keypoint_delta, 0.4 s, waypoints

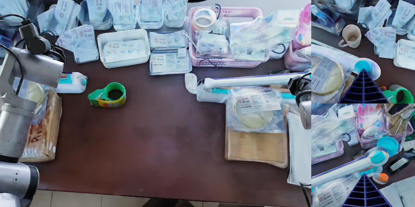R 471 804 369, 27 71 65, 94 -4 -34, 0. L -349 806 457, -24 78 58, 92 0 38, 0. Camera 1028, 0 94 35, 100 0 0

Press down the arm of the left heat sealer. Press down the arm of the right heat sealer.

R507525535529488501525490494 L514539502499501500499501500
